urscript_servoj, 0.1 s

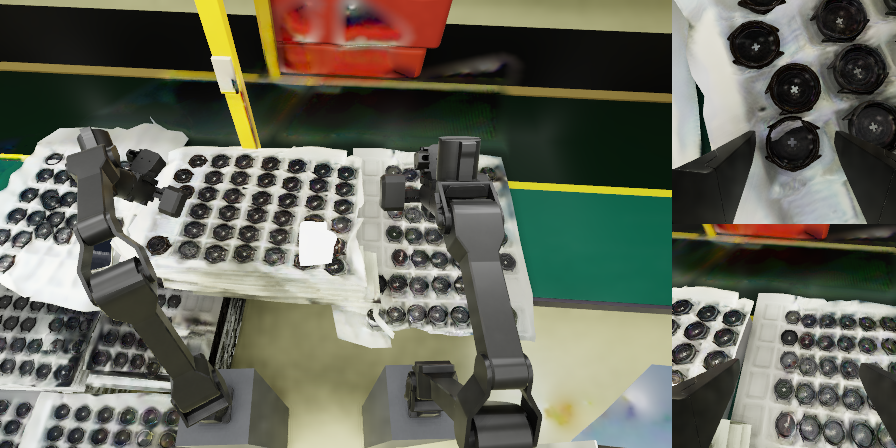R joints 0 69 72 -44 -1 0, 347 -207 268, 76 2 -65, 1 -100 -2, 86. L joints 27 117 102 -59 22 48, 437 356 115, 40 -22 -89, -43 -90 3, 55. Camera -97 -23 848, 53 -2 -85, -3 -100 1
servoj([0.0054, 1.1995, 1.2628, -0.7716, -0.0207, 0.0063]) # right
rq_move(0) # right
servoj([0.4637, 2.0433, 1.7811, -1.0228, 0.3849, 0.8400]) # left
rq_move(93) # left

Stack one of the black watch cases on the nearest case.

servoj([0.4636, 2.0408, 1.7734, -1.0157, 0.3812, 0.8385]) # left
